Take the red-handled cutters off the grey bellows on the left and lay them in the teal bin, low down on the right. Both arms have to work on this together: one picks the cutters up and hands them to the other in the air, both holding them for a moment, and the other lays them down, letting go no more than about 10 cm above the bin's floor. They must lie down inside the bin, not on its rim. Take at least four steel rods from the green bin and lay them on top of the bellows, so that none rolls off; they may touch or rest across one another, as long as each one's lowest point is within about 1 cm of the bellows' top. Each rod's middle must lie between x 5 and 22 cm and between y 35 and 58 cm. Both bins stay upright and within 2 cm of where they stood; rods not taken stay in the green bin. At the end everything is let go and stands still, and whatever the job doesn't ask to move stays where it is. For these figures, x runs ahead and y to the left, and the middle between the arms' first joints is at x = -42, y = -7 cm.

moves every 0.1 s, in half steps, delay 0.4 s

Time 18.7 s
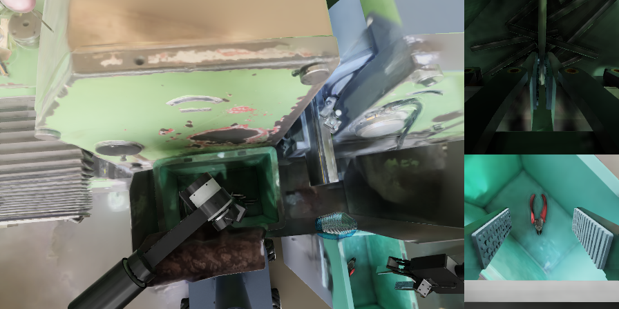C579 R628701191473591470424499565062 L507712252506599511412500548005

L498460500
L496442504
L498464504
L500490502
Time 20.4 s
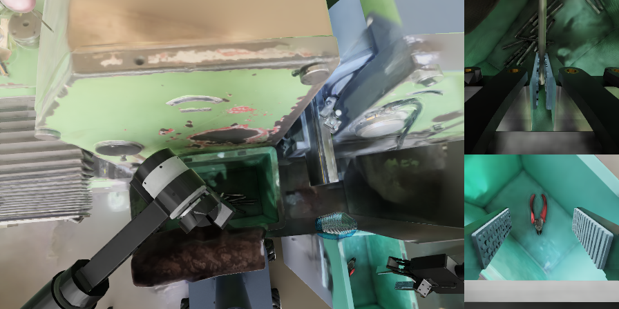C579 R629701191473591470424499565062 L496669251506600505423502564005

L427396490504520494496
L408410492504520494496
L396424491504520494496
L384448492504520494496
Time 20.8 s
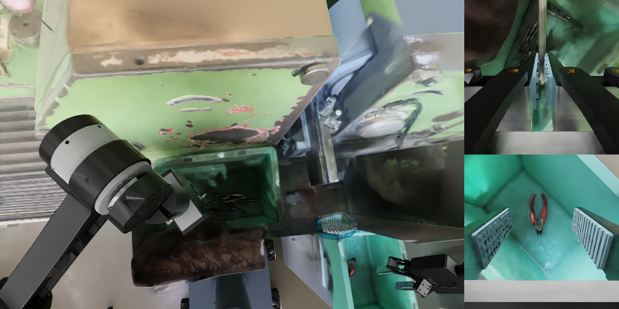C579 R629701191473591470424499565062 L483644250506600501442503581005

L374470492503520492496
L370490495503518492496
L370506497502518494496
L374528500502518494496
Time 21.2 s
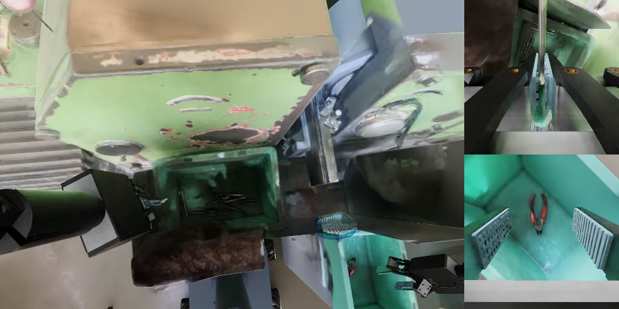C579 R629701191473591470424499565062 L463626248510599503457502590005

L377544504502516494496
L383558506502512494496
L391570507502512496496
L397578510502510496496
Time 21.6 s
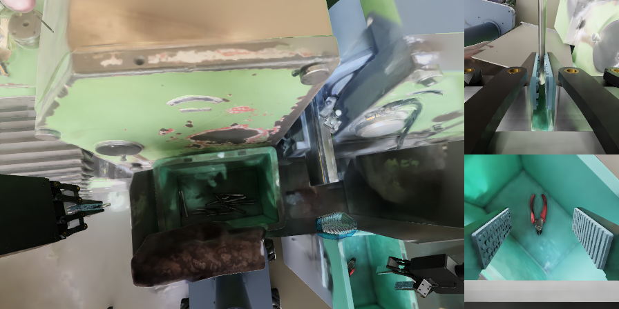C579 R629701191473591470424499565062 L436625247515599503472502596005

L401584510502510496496
L413586509500510496496
L425584508500508496496
L452576504
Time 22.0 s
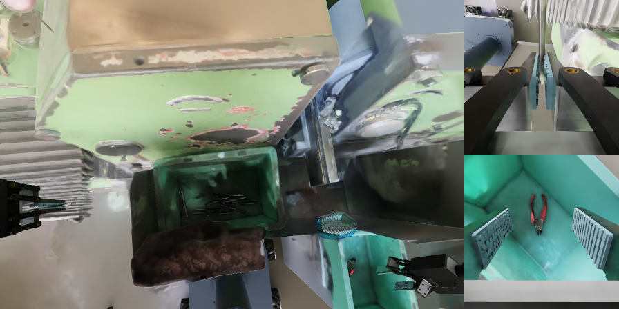C579 R629701191473591470424499565062 L412638248519598503484500599005

L474566500
L488544499
L498526500
L500512500
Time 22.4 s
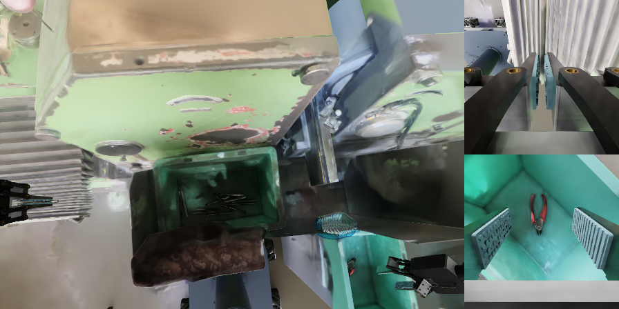C579 R629701191473591470424499565062 L394656250521598502491500600005

hold
hold
hold
L500502500
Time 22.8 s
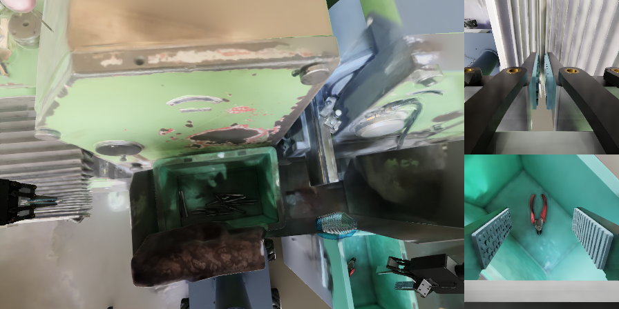C579 R629701191473591470424499565062 L392665250521598502491500600005

L500504500
L500502500500500500514
L500500500500500500511
L500500500500500500510
L500498500
L502474500
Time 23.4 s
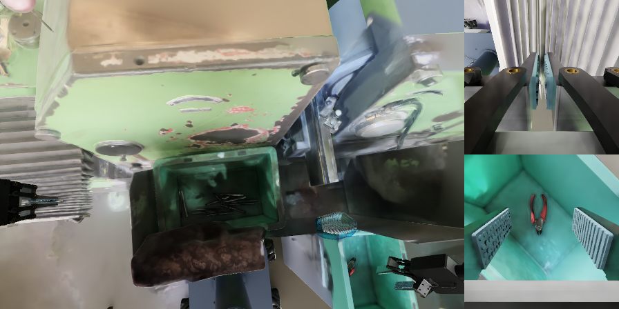C579 R629701191473591470424499565062 L392665250521598502491500600005

L502450500
L528424496500504502500
L557408495502508502500
L579410492502512502505
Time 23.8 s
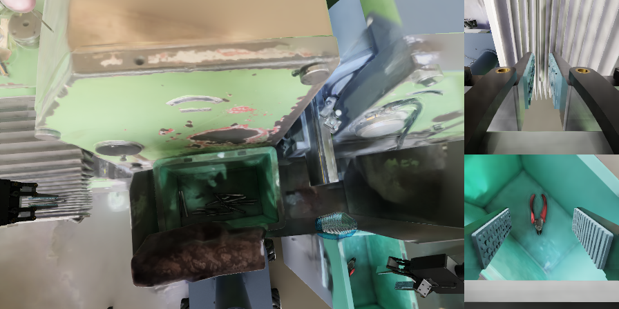C579 R629701191473591470424499565062 L392665250521598502491500600014

L589416489502514504505
L595422490504514504500
L597424492502514504500
L605434495502514504500
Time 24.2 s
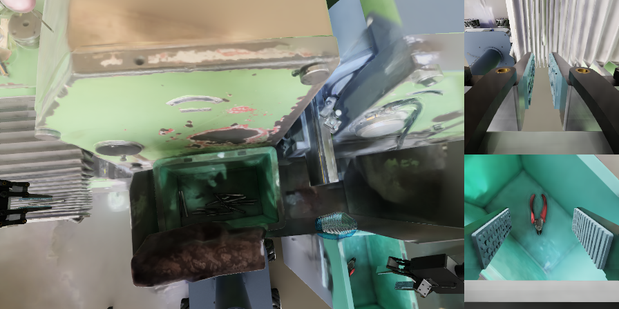C579 R629701191473591470424499565062 L398651250521598502494499600014

L611442495504514504500
L617458496502516504500
L620470500502516504500
L622488502502516504500
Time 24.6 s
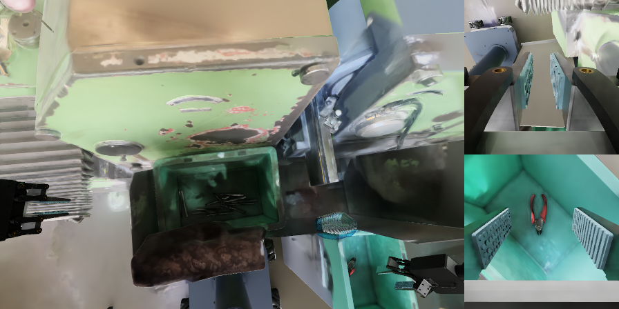C579 R629701191473591470424499565062 L421632247518598501505498600018

L626504504502516504500
L620528508502516504500
L614546507502516504500
L594574506502516504500
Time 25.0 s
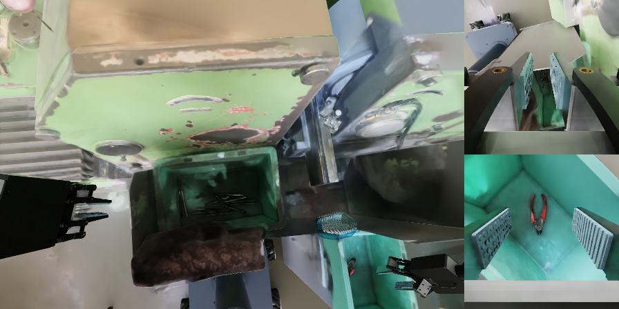C579 R629701191473591470424499565062 L446624247515599501516497599018

L578596506504516504500
L564604507502520504500
L556608507500524504500
L554612502500530504500
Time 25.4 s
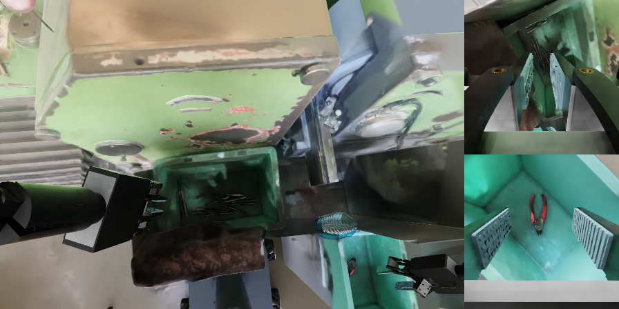C579 R629701191473591470424499565062 L470631249512599501527496596018

L550614502502534504500
L548616500500532502500
L546614500500532502500
L544616498500530504500
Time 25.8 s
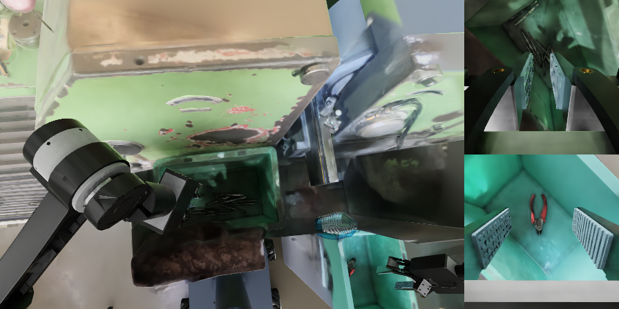C579 R629701191473591470424499565062 L482650251510600501541496591018

L541616495500526504500
L531606490498514504500
L523594490498502504500
L517568491
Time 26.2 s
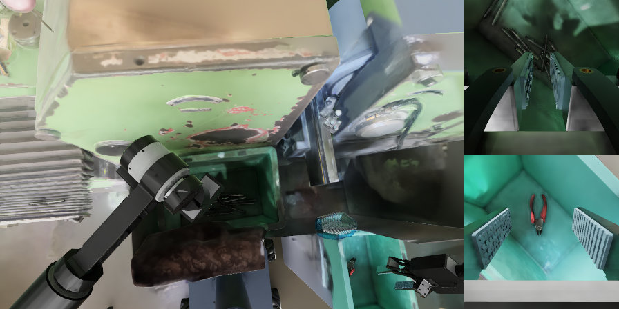C579 R629701191473591470424499565062 L494678252507600499565496576018

L511546491
L504522496
L502506498
L500500500
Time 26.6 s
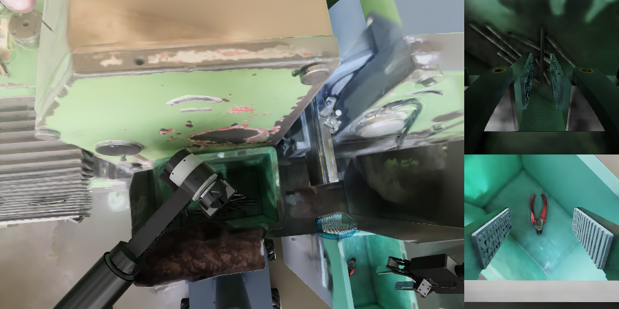C579 R629701191473591470424499565062 L500700250504600497571499570018

hold
hold
L500514500
L498530502500502500500
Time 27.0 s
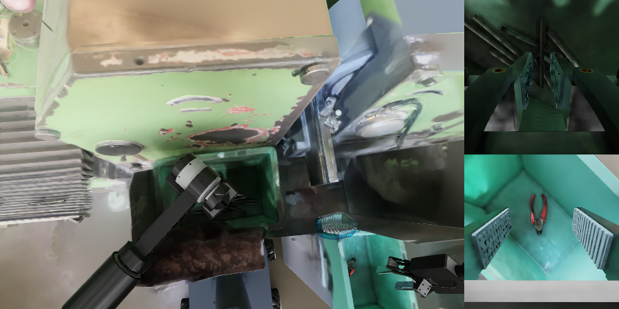C579 R629701191473591470424499565062 L501704249504600497571499570018

L498532500
L500528498
L502520498
L500512500
L500508500
L500506500
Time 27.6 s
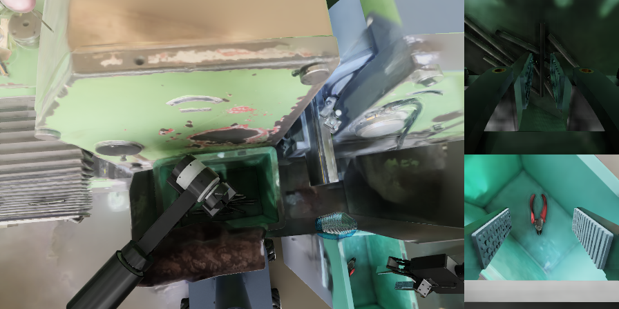C579 R629701191473591470424499565062 L500709250504600497572499570018

hold
hold
hold
hold
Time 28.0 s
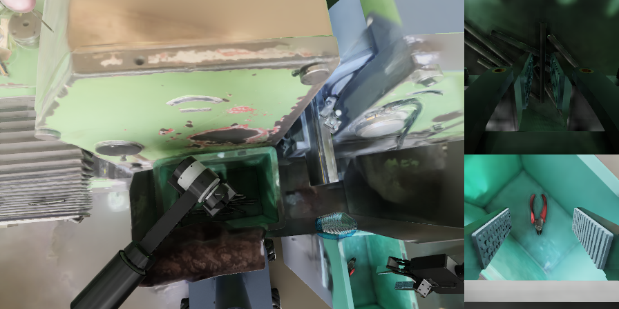C579 R629701191473591470424499565062 L500712250504600497572499570018

L500498500500500500496
L502498500
L502498498500500500483
L500498500500500500486
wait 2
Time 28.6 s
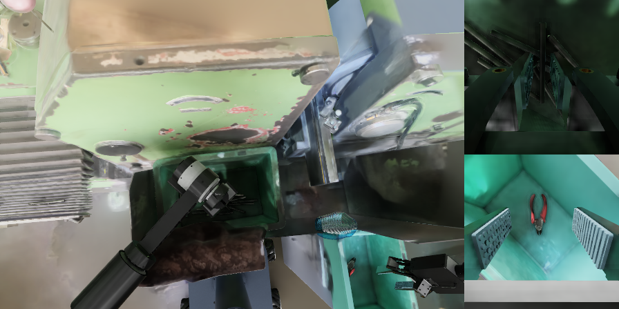C579 R629701191473591470424499565062 L500712250504600497572499570016

hold
L500490500
L500480500
L500460500
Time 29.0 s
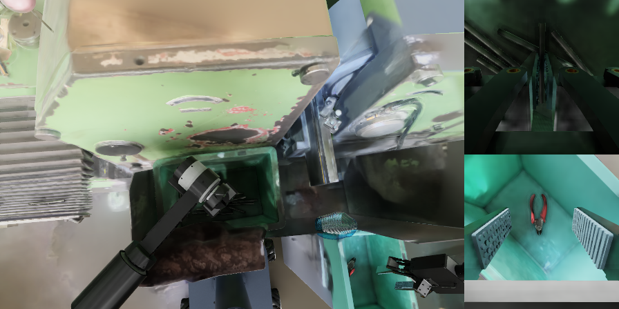C579 R629701191473591470424499565062 L501712250504600497572499569005

L500444500
L500466502
L500492502
hold
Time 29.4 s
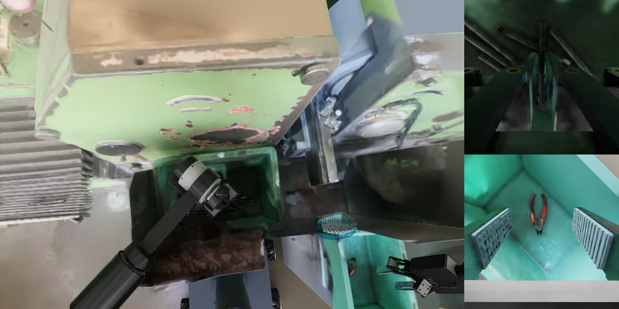C579 R629701191473591470424499565062 L501709249504600497572499569005

hold
L494474503
L490446505
L479412508502494496496
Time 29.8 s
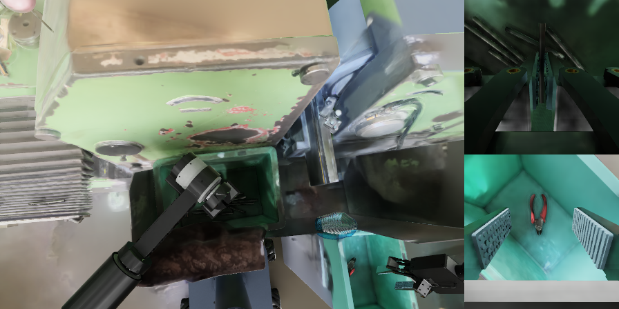C579 R629701191473591470424499565062 L501703250504600498572499569005

L471386510502490494496
L459378507500478496496
L452376504500466498496
L450378500500466496496
L450380500500466496496
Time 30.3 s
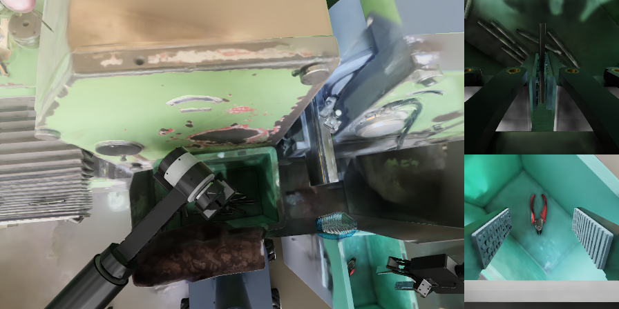C579 R629701191473591470424499565062 L498689251506600498570497571005

L446380498500466496496
L446380496500466496496
L440384495500474500496
L432386492500480502496
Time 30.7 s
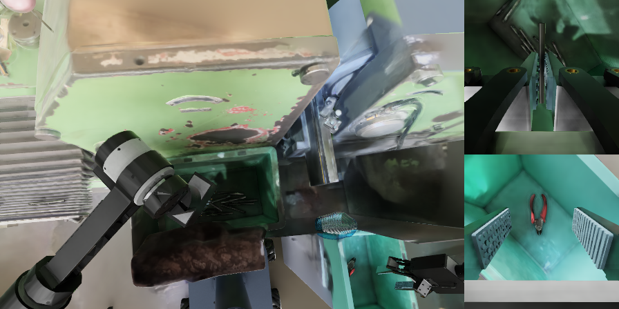C579 R629701191473591470424499565062 L488663251509600500551496586005

L414408491498480502496
L396426491498482502496
L382454492500480502496
L374478494500480502496
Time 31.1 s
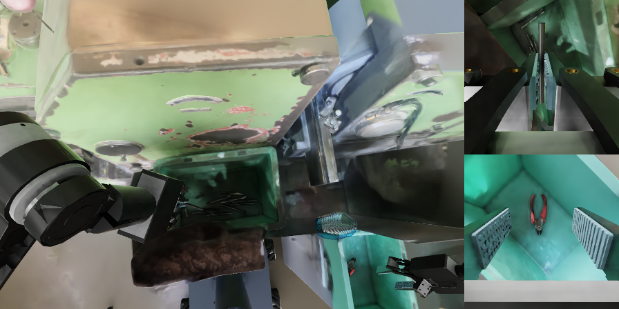C579 R629701191473591470424499565062 L476637249510600501530496595005

L370500497498482502496
L369516501498482502496
L375532508498484502496
L381546512500488502496
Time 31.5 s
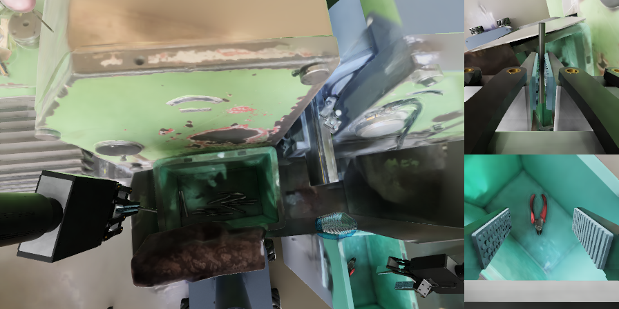C579 R629701191473591470424499565062 L453624247508600502516497599005

L386560519500488500496
L390570523498488500496
L394574523498488502496
L398576524500490502496
